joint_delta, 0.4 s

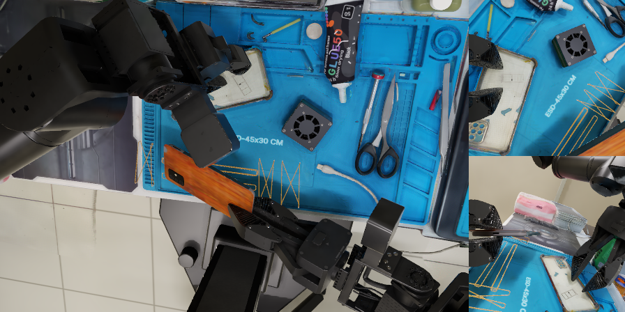R joints 17 -26 -6 -129 -80 77 13, 240 -24 100, 13 93 -34, 36 -36 -86, 8. L joints -51 25 -60 -87 -22 4 -93, 415 27 34, -22 -21 -95, -67 74 -1, 26. Camera 537 -91 702, -34 13 -93, 16 -97 -19

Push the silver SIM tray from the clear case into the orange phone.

R500499500500499499500492 L499497499507503496500494
